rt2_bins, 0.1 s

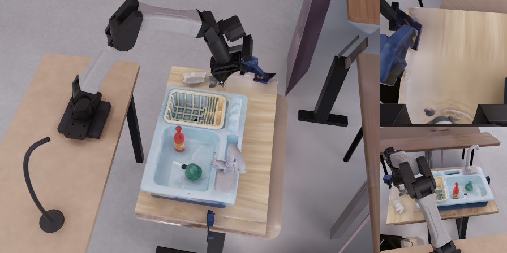R 439 197 26, 40 4 -92, 7 -100 -2, 24. Camera 515 -785 1109, -11 57 -81, 98 18 0

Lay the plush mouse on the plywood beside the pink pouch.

0 128 128 126 128 128 128 193
